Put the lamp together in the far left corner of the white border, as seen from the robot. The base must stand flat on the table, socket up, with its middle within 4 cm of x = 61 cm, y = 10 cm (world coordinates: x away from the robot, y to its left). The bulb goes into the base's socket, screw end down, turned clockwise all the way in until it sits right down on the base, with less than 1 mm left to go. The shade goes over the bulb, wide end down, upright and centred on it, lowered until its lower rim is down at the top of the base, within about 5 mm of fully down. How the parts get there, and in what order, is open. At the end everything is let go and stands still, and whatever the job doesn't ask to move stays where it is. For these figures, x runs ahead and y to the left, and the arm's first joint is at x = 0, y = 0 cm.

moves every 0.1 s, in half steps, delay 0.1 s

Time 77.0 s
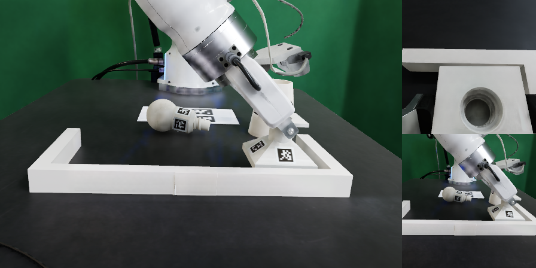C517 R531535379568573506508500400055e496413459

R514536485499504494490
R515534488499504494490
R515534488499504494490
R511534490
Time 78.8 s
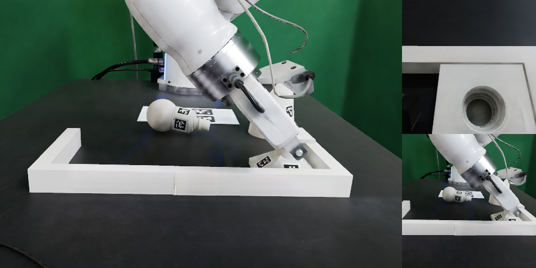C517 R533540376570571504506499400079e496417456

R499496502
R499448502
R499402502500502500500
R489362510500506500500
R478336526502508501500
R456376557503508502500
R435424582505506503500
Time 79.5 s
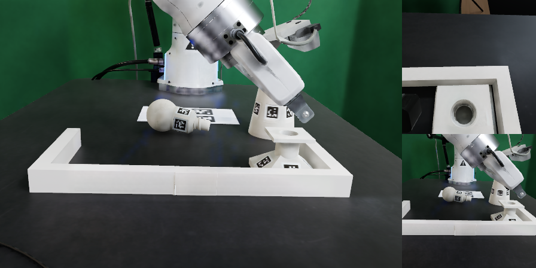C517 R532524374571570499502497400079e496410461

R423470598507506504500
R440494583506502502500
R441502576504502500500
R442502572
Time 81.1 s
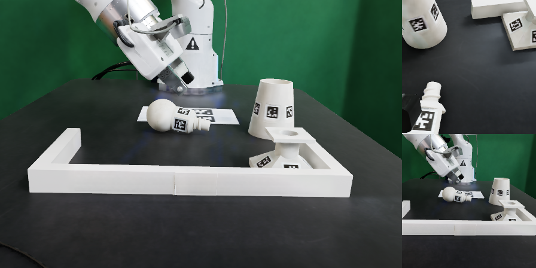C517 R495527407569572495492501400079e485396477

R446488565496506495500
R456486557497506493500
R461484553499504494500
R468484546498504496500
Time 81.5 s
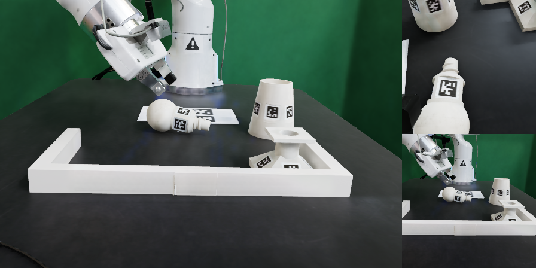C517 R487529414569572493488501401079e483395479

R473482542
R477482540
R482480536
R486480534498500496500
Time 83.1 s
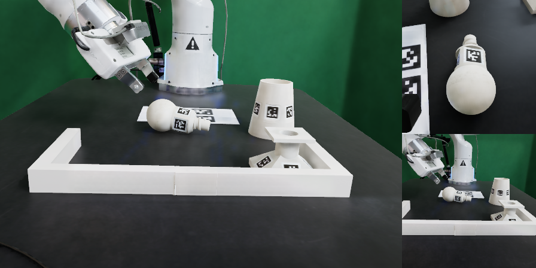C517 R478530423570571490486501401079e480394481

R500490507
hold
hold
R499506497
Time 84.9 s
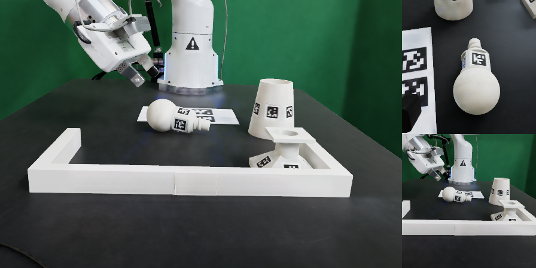C517 R478528424570570490486500401079e480393483

hold
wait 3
R511524498
R521546497
R520546494
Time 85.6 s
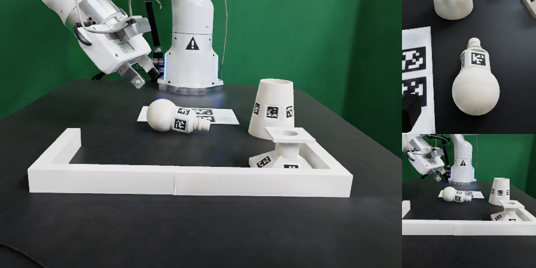C517 R479529424570570491487501401079e480394482

R522556492
R520556491
R518552490
R513538491
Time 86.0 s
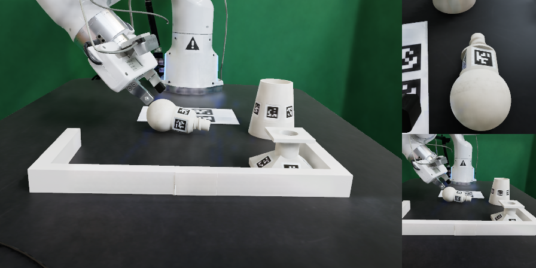C517 R482536424571570492488501401079e479397477

R510532492
R508526491496504502500
R508522491496506502500
R507522493496504502500
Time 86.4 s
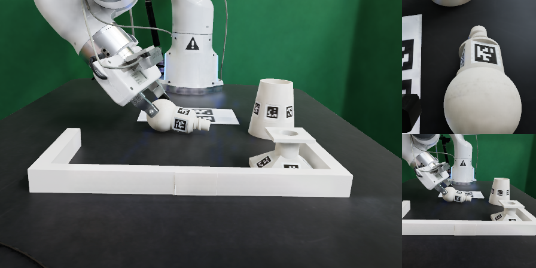C517 R484541424571570492488502401079e479400473

R509522494
R506522494
R506522494
R506518494
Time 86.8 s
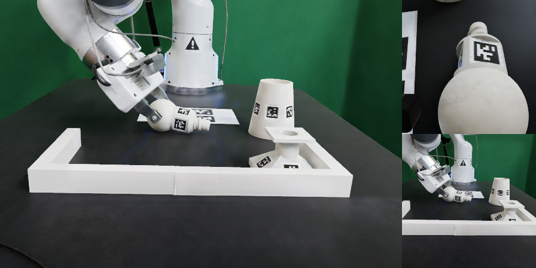C517 R485544423571570492488501401079e479402471

R503512495
R502508494
R500504496
R500502496497504501500
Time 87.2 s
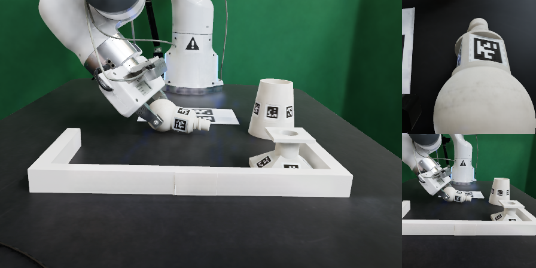C517 R486545423571570492488502401079e479403470

R499502497497504501500
hold
hold
hold
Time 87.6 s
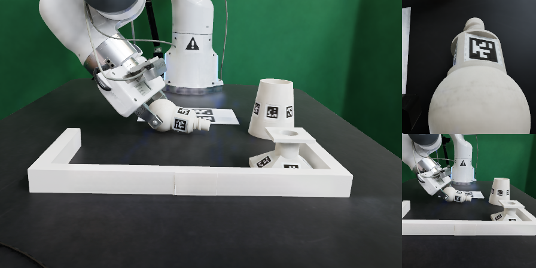C517 R486545423570570491486500401079e479403470

hold
hold
hold
R502500501500500500460
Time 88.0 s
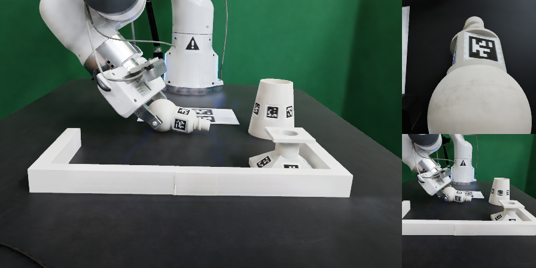C517 R486546423570570490486500401079e479403470

R502500501500500500460
R501500503500500500460
R501500503500500500460
R501500503500500500460
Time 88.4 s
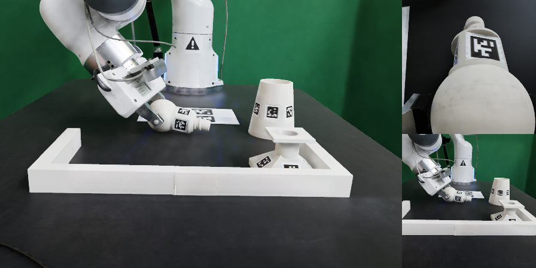C517 R486546422570570490486500401060e479403470

R501500503500500500460
R507468497494496501490
R511436490489492502490
R519430481477482506490
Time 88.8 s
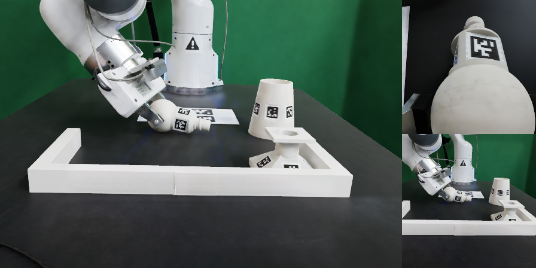C517 R486545422570570490487499401060e479403470

R527426477467474510490
R531434477462468511490
R533444478461468513490
R532452476460466515490
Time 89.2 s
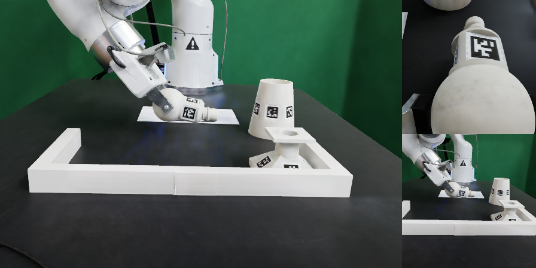C517 R490539418569572488500484401060e482399474

R531456475460466515490
R532456473460466515490
R530454472459466512490
R531454470459466512490
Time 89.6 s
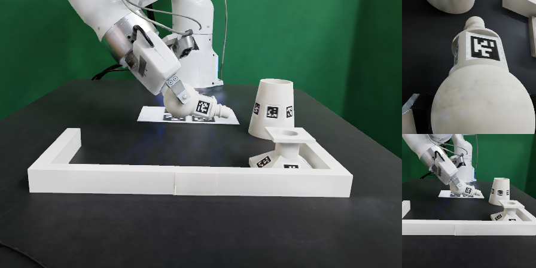C517 R495536414566574486520465409060e485397476

R529452469458466513490
R529452466460466515490
R530452465460464515490
R529452462460464515490
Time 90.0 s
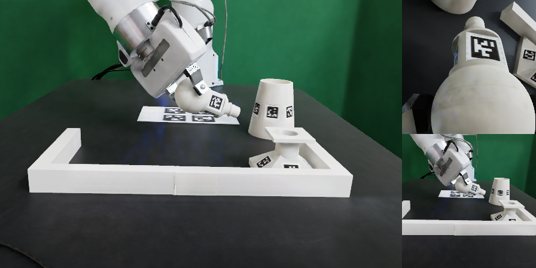C517 R500533410564575483539450423060e487396477

R531454458460464515490
R530454457460466515490
R530454457461464516490
R530454457461464516490
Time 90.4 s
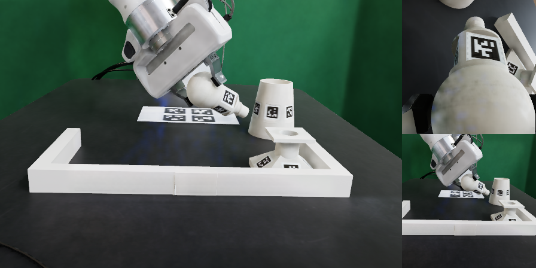C517 R505530405561577481557441443060e489395478

R530454457460464517490
R531454456460464517490
R531452456461464516490
R531452456461464516490
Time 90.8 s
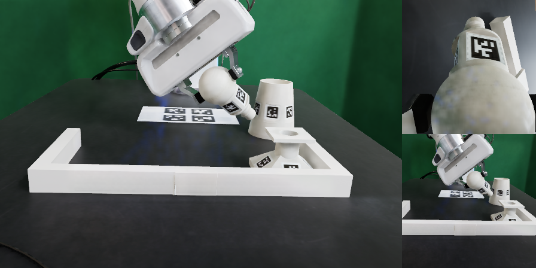C517 R510527400558579478572438467060e492394479

R531452456461464516490
R531452456462464518490
R531452456462464518490
R533452457462462518490
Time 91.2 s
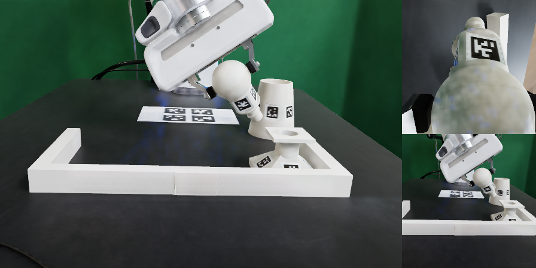C517 R514524395555580475581442494060e494394479

R533452457463462517490
R531452456463462517490
R531454456465462518490
R531454456464462519490
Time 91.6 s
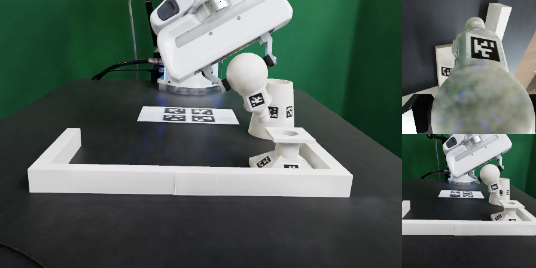C517 R519520390553580472585452520060e496394479

R532456454465462521490
R532456454465462521490
R533458452465462521490
R531460451467460522490
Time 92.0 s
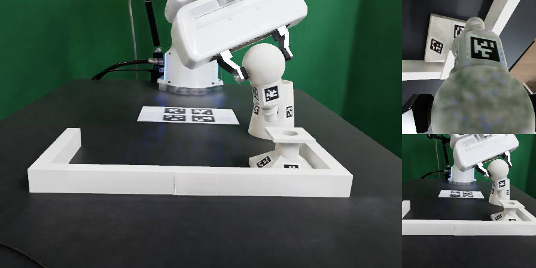C517 R524516386550581468583466544060e498394479

R530462450467460522490
R530466450469460523490
R526472452470462524490
R520480458478470519490
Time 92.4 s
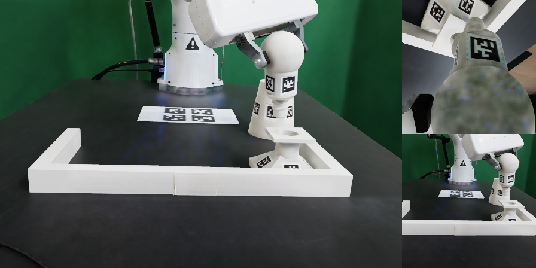C517 R529512381547581464575484564060e499394479

R518492461481474514490
R514502464485478512490
R511504464486482510490
R507508467491488506490
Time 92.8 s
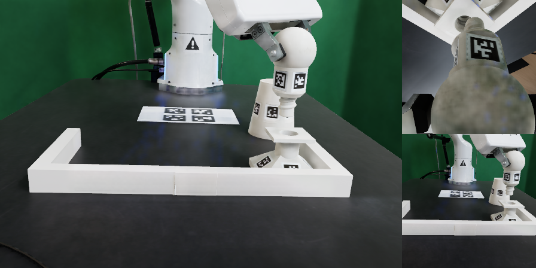C517 R532511379545581463567497574060e500395478

R505510470495492504490
R504512472
R503512473
R502506475
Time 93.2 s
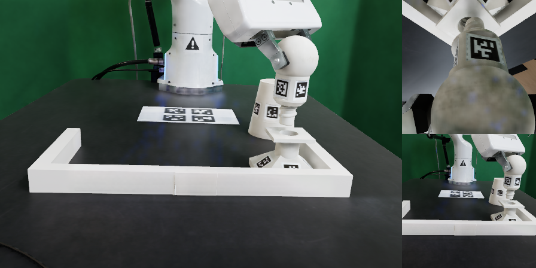C517 R532514378545582463565499576060e500396476

R502498475
R502492475
R502490475
R502490475
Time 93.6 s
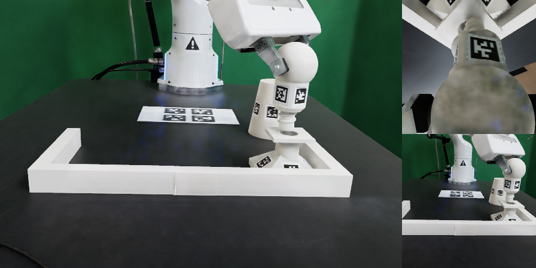C517 R532515378544582464565499576060e500397475

R501490477
R501492479
R500496486
R500500493
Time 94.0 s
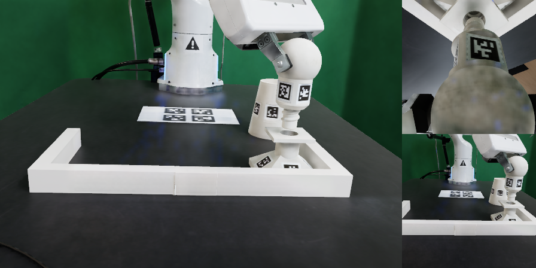C517 R533514375545581462565500576060e500398474

R497502498
hold
hold
hold
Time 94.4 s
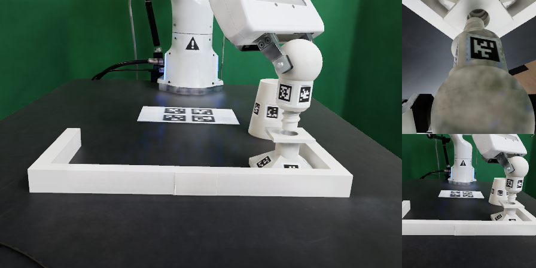C517 R532514374545581462564500577060e500398474

hold
R502498504
R502498504
hold
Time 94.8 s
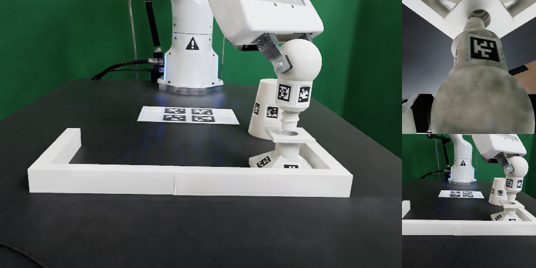C517 R532514374545581463564500577060e500398474

hold
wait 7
R501502503
R501508506504498498490
R501508506
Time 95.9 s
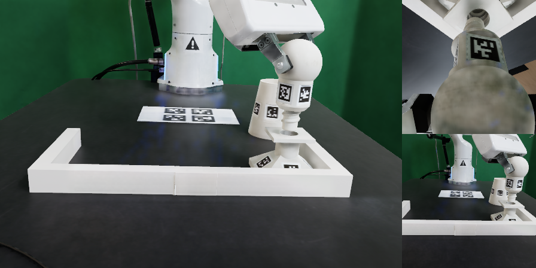C517 R533514375545581463564500577060e500398474

R500506504
R499504502
R497504501
R497504501
